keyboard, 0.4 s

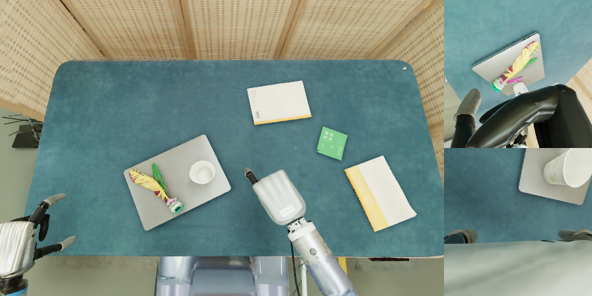R 98 567 38, -26 95 18, -58 -30 76, 97, tips -15 70 134, -26 159 142, -33 74 91, -46 78 77, -59 77 63. L -386 538 -40, 55 74 40, -15 -38 91, 96, tips 8 79 128, 13 165 131, 34 86 85, 42 90 62, 55 91 47. Camera 721, -1 97 25, 100 1 0

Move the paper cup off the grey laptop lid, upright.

R> a95 f8 w29 k2 q8 l11 x3
